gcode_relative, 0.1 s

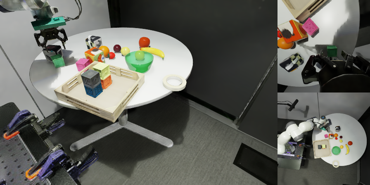R 497 420 103, 1 1 -100, -95 31 -1, 82. Camera 190 -440 483, 57 50 -65, 65 -76 -1

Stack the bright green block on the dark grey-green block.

G91 G1 X-0.5 Y3.4 Z-3.0 A0.0 B0.0 C0.6 S82.5
